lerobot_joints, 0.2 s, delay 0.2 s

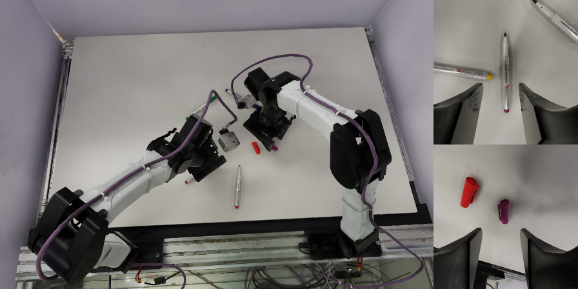R joints 29 123 94 -65 -2 -15, 314 -137 43, -8 0 -100, 69 -72 -6, 47. L joints -39 89 52 -25 11 22, 244 79 63, 23 -45 -86, -89 -45 0, 48. Camera -9 60 884, 36 -2 -93, -5 -100 1
{"right_j1.pos": 28.6, "right_j2.pos": 122.7, "right_j3.pos": 93.7, "right_j4.pos": -64.7, "right_j5.pos": -2.3, "right_j6.pos": -15.1, "right_grip.pos": 56, "left_j1.pos": -38.8, "left_j2.pos": 88.9, "left_j3.pos": 52.0, "left_j4.pos": -25.1, "left_j5.pos": 11.4, "left_j6.pos": 21.8, "left_grip.pos": 57}

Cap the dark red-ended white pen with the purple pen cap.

{"right_j1.pos": 29.4, "right_j2.pos": 120.8, "right_j3.pos": 91.2, "right_j4.pos": -61.5, "right_j5.pos": -0.1, "right_j6.pos": -13.6, "right_grip.pos": 56, "left_j1.pos": -39.2, "left_j2.pos": 90.4, "left_j3.pos": 50.2, "left_j4.pos": -22.9, "left_j5.pos": 11.0, "left_j6.pos": 21.1, "left_grip.pos": 57}
